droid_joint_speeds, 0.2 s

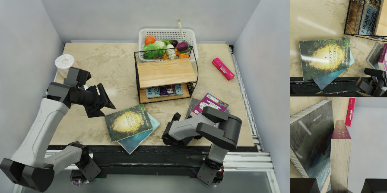R joints 9 101 36 -73 63 46, 156 -294 90, 68 -67 -30, 27 -15 95, 21. L joints 31 61 67 -71 22 -42, 163 171 225, 28 -45 -85, 31 -79 53, 60. Camera -158 14 939, 49 0 -87, 1 -100 1

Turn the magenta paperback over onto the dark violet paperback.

[-0.26, -1.45, 0.12, -0.06, -0.06, -1.31, 1.00, -0.10, 0.06, 0.11, -0.16, 0.16, -0.31, 0.20]
